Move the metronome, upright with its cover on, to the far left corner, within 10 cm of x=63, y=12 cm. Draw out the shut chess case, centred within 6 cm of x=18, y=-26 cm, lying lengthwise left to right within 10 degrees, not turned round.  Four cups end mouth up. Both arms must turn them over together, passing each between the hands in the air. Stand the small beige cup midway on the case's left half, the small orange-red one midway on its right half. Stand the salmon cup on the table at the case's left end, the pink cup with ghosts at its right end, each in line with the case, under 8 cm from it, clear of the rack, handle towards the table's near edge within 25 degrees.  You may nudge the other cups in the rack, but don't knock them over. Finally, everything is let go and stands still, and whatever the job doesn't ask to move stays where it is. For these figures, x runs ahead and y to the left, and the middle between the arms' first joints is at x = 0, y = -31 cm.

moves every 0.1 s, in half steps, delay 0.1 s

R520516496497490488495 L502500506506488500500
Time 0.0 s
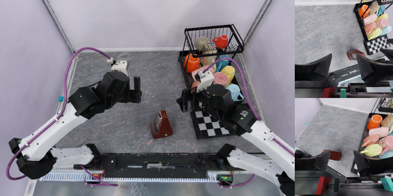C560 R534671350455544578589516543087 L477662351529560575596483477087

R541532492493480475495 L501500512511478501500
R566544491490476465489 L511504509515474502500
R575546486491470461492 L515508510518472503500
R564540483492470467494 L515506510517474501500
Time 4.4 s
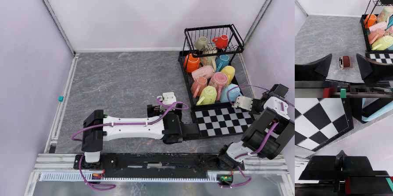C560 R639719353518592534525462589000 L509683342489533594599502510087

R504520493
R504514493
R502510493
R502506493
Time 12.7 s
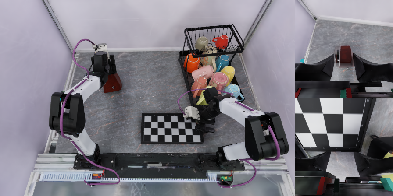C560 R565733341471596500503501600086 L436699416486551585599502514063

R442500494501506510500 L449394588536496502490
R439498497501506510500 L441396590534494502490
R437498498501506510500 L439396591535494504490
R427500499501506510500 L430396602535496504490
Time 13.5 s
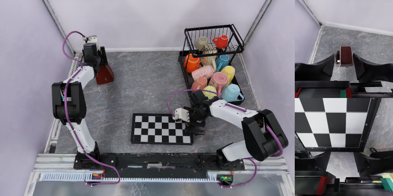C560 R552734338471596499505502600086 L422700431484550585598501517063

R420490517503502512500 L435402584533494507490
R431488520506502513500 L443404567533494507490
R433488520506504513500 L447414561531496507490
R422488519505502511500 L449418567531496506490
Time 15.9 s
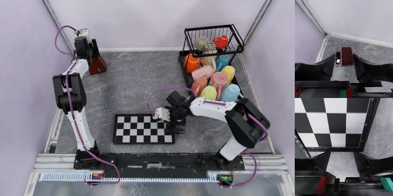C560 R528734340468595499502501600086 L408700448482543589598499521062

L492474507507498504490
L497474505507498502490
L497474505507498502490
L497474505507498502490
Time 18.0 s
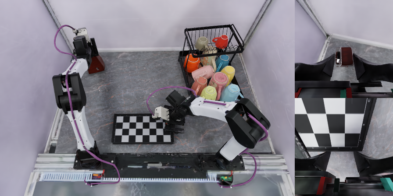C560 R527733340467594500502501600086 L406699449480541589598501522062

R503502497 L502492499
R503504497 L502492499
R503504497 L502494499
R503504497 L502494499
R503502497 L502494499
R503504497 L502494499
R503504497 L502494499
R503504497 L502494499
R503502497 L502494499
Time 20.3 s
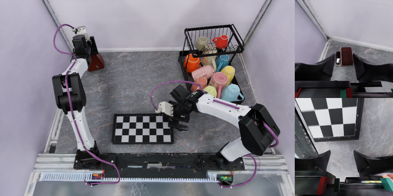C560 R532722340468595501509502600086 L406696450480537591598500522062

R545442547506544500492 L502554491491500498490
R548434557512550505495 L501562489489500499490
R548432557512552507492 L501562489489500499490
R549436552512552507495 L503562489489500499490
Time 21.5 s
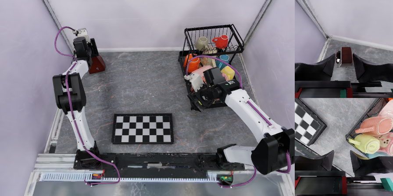C560 R556701355471589536574497567059 L406698450480535592598500521063

R562440548520552511492 L500550487485498498509
R566446555522550510495 L502558485480500497500
R573462562523550508491 L502556485480500497512
R577470569525550507494 L500554485480500497512
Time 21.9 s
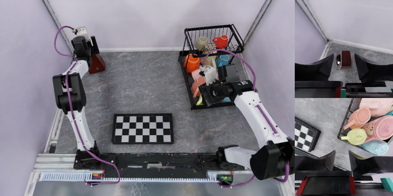C560 R566695359476585548589499546050 L406696451480531593598499521076

R583478569525550507491 L505546474482500497509
R588488566525550507494 L508534462485500498500
R565494552518536503500 L506526465487500498500
R562502546517532501494 L510502449491498498500
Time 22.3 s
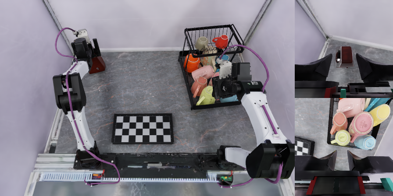C560 R578693366486579560598500522040 L406702449480538591598500521086

R564506548517532501494 L511464438
R561520545515528500495 L514444427
R553526539510524499500 L514430433504498501500
R534526536508514498500 L514434448
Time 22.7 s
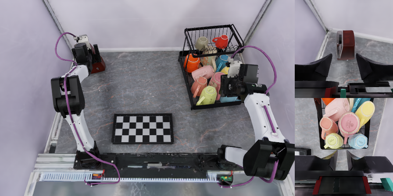C560 R587695370494575566600501507034 L407703440480542589598501522086

R522522533506510498500 L514454456
R518522526503508497500 L513476461
R515520523503506497500 L512488463
R513522517 L511488467
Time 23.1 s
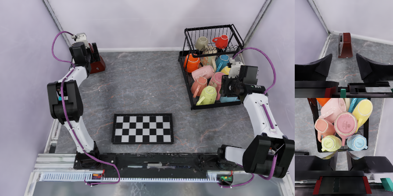C560 R588698372496574567600502504034 L409695435480539590598501522086

R513520517499504496500 L509482468
R513520515 L508476471
R513520517 L508476471501500498500
R513520515499504496500 L509478472
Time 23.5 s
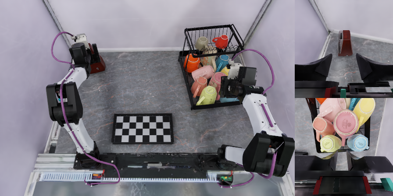C560 R588701372495575566600502504034 L409694432480539590598501522086

R513516515 L509484474
R513512515 L508486483
R513508515 L506488486
R512506513 L507492488
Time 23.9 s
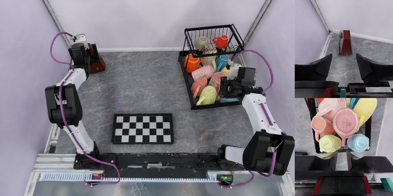C560 R588702372495576565600502504034 L410692431480539590598500522086

R512506513 L507492488
R510506512 L507492488
R509502508 L507492488
R506500505 L506492492
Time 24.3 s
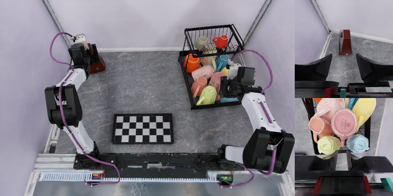C560 R589703374497576565600501503034 L410692429480539590598500522086

R503498503 L505498496
L502504499
L500506500
L498506501
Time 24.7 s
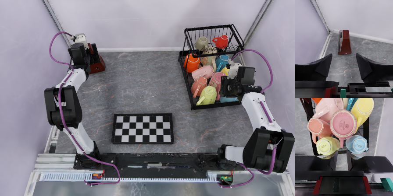C560 R590703374498575566600500502034 L411691429480539590598500522086

L498504501
L498504501
L498504501
L498504501
L498504501
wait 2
R498502507502498501500
R498504515506498500500
R498512521506496500500
R497520526506496498500
R497530524
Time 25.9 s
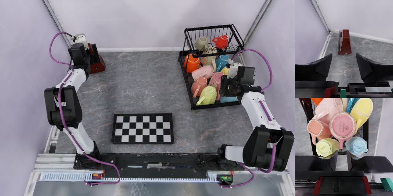C560 R590704376498574567600500502034 L411691429480539590598500522086

R495536524
R497534524502496499500
R495532524
R494528523502496499491
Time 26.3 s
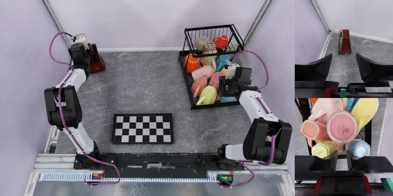C560 R590709379497575566600501503034 L411691429480539590598500522086

R496526520501498498492
R496522516499498498490
R495518512
R493510506
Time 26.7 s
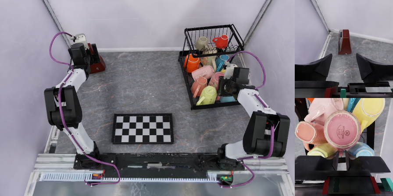C560 R590713381496576565600502503023 L411691429480539590598500522086

R495504504
R494502502 L504506501498500499500
R494502502 L508510498497500497500
R494502502501498498478 L518510491495504491500
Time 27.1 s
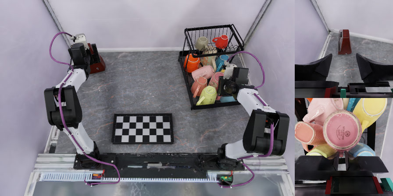C560 R590714382496576565600502503022 L411691429480539590598500522086

R494502502501498498478 L528510481493506483500
R495504497499498498486 L542508471491508478500
R496508493498498499486 L553498461490512472500
R494502487494498500486 L564484454493514469500
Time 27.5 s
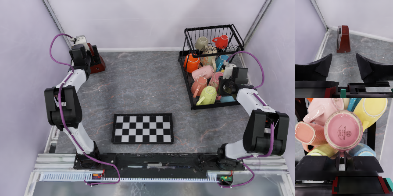C560 R590714382497576565600501503015 L412694427483544588598495521086

R494498481492498500490 L569468451495514468500
R493480477488498501490 L571462450497514468495
R494462473486498502490 L571468450496516466495
R493434471486498502490 L570476448494516464494
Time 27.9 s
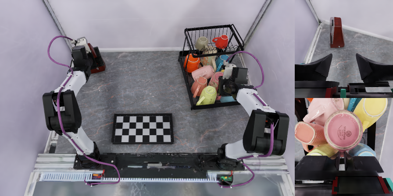C560 R589714381496577563600502504015 L421692421495548588597481516082

R496406474490498501490 L570482446492516465500
R502380485498500501490 L568480449492514467500
R503364491506502500490 L567476451493514469500
R502372493511502501490 L557476458494512473500
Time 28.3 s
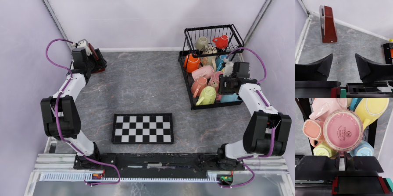C560 R588706379495582558600503504015 L429692415506551586594468512079

R494370495517504508490 L555478459494512473500
R489368499522506512490 L554480457494512473500
R488374501523506514490 L550482458495512476500
R475370499530508524490 L556478456495514474494
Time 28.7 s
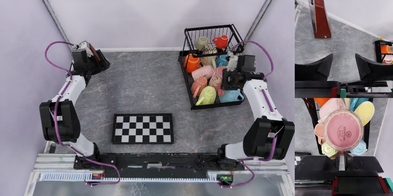C560 R588695378495580559600505502015 L434691410515552584590458510079

R462368497535508533490 L559474453496514472494
R446374487540508544490 L564474450493516469494
R433378478542506552490 L569476444492516467500
R424386470542504558490 L570474446492516465500
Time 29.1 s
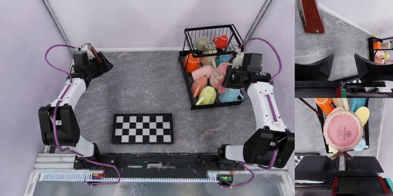C560 R585686375491575565599515496015 L440689406523551583586450507073

R425402466538504560490 L569476444492516465500
R428406475541504561490 L569476444492516465500
R433400486545504560490 L567476445492516465500
R433394507549502559490 L569474444494516464494
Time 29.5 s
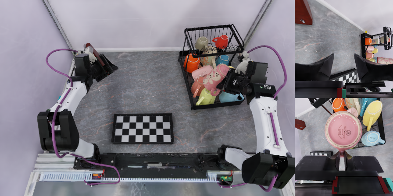C560 R575680367477565573591540492015 L448688400535550579578438505073

R433388526552498558490 L568472447494516464494
R424396547549494559490 L568468449496516464494
R415406558547490561490 L567462451498516465500
R402414558541484561490 L566460454500516465500
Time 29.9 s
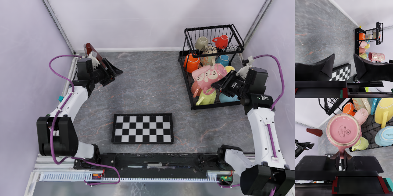C560 R568676368468550580577563492015 L456688393546548575569427505066

R397416555540480563490 L566460454500518465500
R399416546537478562490 L564460454500516465495
R401412538535478563490 L564462454500516465495
R400408521535476563490 L563460452500516465495
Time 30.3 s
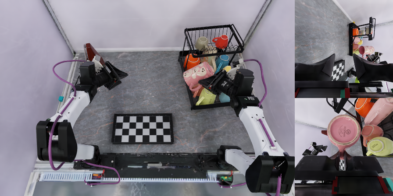C560 R554679374453538579557582495015 L464686387556543571558418504063

R401402510533474563490 L563458452500516465500
R405402495531472562490 L562456455500516465500
R409400483529470562490 L561456453500516465500
R416400469528468560490 L559458453500516465500
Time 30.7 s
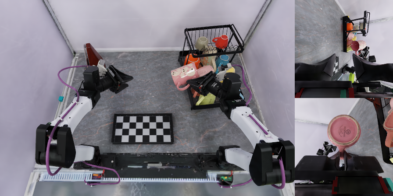C560 R540680375439525575534594496015 L473685380565536566545411504060

R419402457526468561490 L559458453500516465500
R426404447523466558490 L559458453500516465494
R432404441523466556490 L555458454502516466494
R453404453526474545490 L542460465504512472500
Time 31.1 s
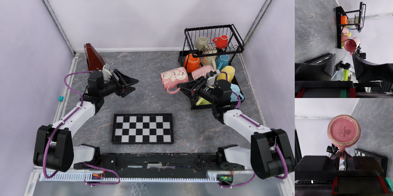C560 R529681369426513567511599493015 L481684374574529561532405506057

R464408456526476538490 L535462469503512476500
R473414458524480532490 L529464473504510480500
R475422457524480531490 L529468471503510482500
R477432459520482525490 L527474471502510485500
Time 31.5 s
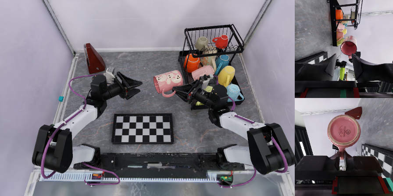C560 R523679364420503560497599490015 L486682371578522558523403506055

R482438466521484521490 L522478475502510487500
R486440473522488518490 L517480478503508489500
R489442476523488516490 L515484479502508491500
R489446476523490514490 L515486479502508493500
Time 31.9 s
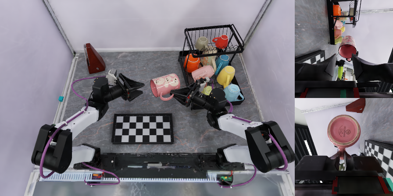C560 R520679360417500555491599487015 L488682368580519557519402507055

R489448476523490514490 L515488479502508493500
R489448476523490514490 L515490479503508495500
R493444483523492514490 L511488482503508495500
R496442487524494512490 L509486487503506497500
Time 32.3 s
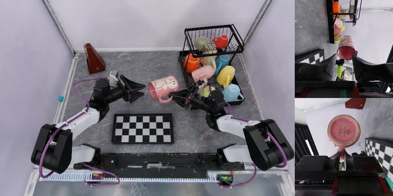C560 R519681358415500553490598484015 L490683367581519555517402507055

R499438490526494511490 L505484490503506497500
R499438490528496510490 L505486490503506497500
R499438490528496510490 L505486488503506497500
R499438490528496510490 L505486490503506497500
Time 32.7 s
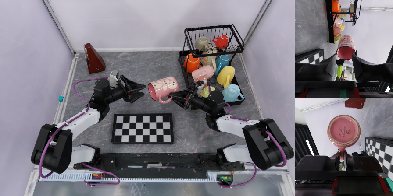C560 R519681358415500553490598483015 L490682366582518555517402507055

R499440490526496509490 L505486490
R500446492524496510490 L504488493
R499454496519498507490 L503490495
R500462500514500506490 L501492498
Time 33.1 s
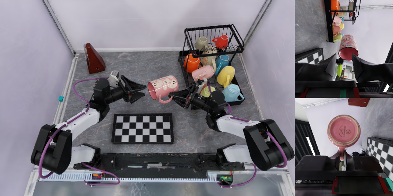C560 R519677356414495551487599489015 L490681365583517553516402506055

R499474504509500503490
R500482506
R500490506
R500500506
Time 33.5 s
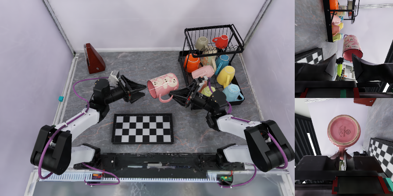C560 R518672356413489549485599496015 L490681365583516553516401505055

R499506504
R501508504
R501508504
R501506504
R499508504
R499508504
R501506504
R501506504
R501506504
R501506504
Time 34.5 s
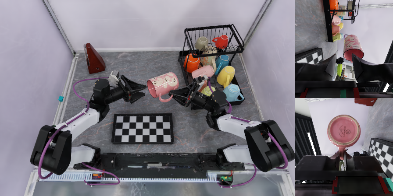C560 R518673356413489549485599495015 L491681365583516553516401505055

R501504504
R501502504
hold
hold
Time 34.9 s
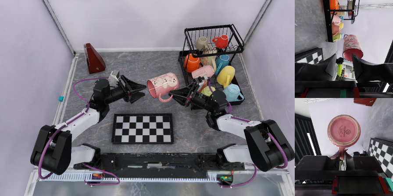C560 R518673356413490549485599494015 L491681365583516553516401505055

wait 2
L498500507499482498500
L497500509501464498500
L503502497503456495500
L502510487502454493500
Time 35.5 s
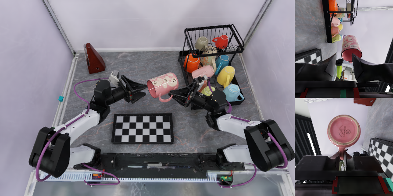C560 R518673356413490549486599494015 L492679363580515559514401505055

L509516489502462493500
L515516495502470493500
L522518512501478496500
L527520521499484498500
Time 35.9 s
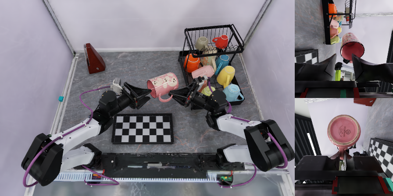C560 R518673356413490549486599494015 L497679359574512566512401505055

L527526529498486501500
L527522529498490501500
L524504526501492498500
L520490525503494497500
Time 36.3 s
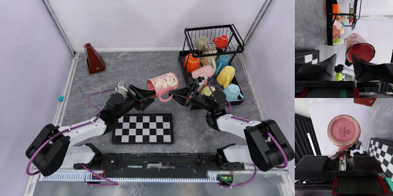C560 R518673356413490549486599494015 L502686360571516568514401509055

L512484519505494496500
L506486515505496496500
L502492514503496497460
L501494512503496497460
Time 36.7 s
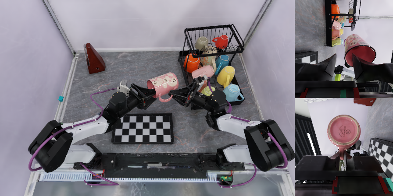C560 R518673356413490549486599494015 L503684361571515569513401508049

L501496512501496498460
L501498512502496499483
L501502510500496500490
L500502506503498503491
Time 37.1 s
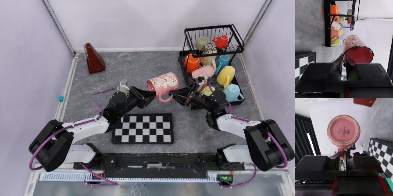C560 R518673356414490549486599495015 L504684362571514569511401509009

L499502504503498503491
L499502504503498503491
L497502505
L499502504
L497502503
R499498496
R499498496498500501536
R499500496498500501536
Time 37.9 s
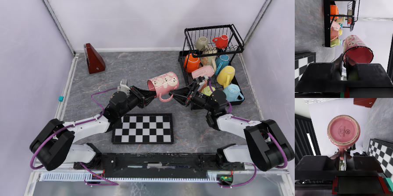C560 R519673357414490550486599495016 L504683362571513570511401508009

R499500496498500501531
R497506497 L503494495499504498494
R496506495 L503492495499504496494
R496506495 L503492495499504496494
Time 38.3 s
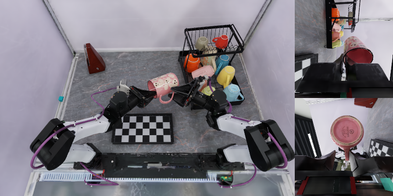C560 R519672357414489551485599495050 L503685363569514571514401507006

R498506494 L504492493
R496504487500492500500 L505494494
R494502479502488499500 L503494495
R514506471502486499500 L501494496
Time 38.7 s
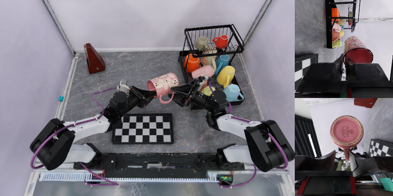C560 R519672357415490551485599494050 L503685363569515571514401507006

R536512466502486499500 L503492495
R564526475501494496500 L501494498
R584542488498504492500 L497496503
R570544496495508491500 L492496509
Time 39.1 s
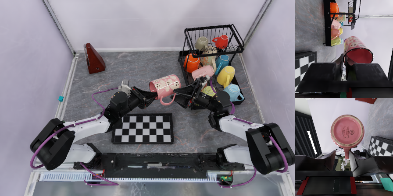C560 R523672354412489547485599496050 L505684361572514568513401508006

R560544520495514485500 L490506507499494504494
R551554537492518479500 L492508507499496504494
R539566541486516479500 L495494506
R535554563486520475500 L492492500502498501494
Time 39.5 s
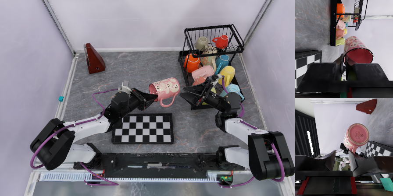C560 R534671358418488555489599505050 L504690361570523568521403512006

R524538574491520469500 L486494496501498504494
R520534573492520471500 L486492494501498504494
R526534582492524467506 L490488488501502512494
R532544587489528462506 L495484485503504518494
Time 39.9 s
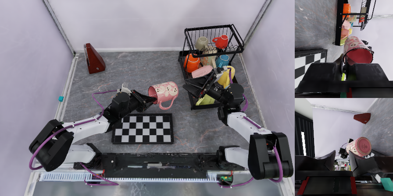C560 R535666365420490559497599513050 L502694360568531567528405515006

R531550576485526465500 L500480487504504513494
R533548578486526460500 L517472487504508520494
R537554577485528456500 L533462484504512522494
R544546579485528450500 L546458478502516529494
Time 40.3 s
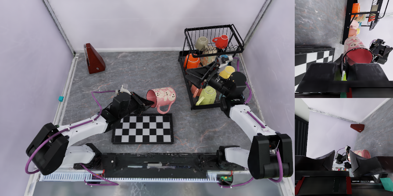C560 R538660376427497568514597520055 L500699357562546563545413519006

R550538577488530445500 L547464476501516533494
R554544570487528443506 L543482475499516538494
R555552565484528440506 L538504474495514545494
R558562570482526439507 L533516471491514548494
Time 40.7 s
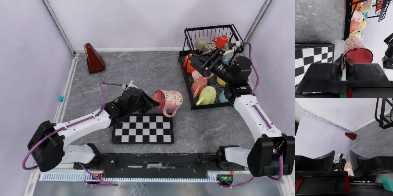C560 R542651384435502576534591526059 L506695353560555558560421513006

R558566577481524437500 L531514472489512549494
R559578587479520437505 L531508472491512548494
R561588593477518436500 L532506474491512548494
R549596567473514450500 L522502481495508533494
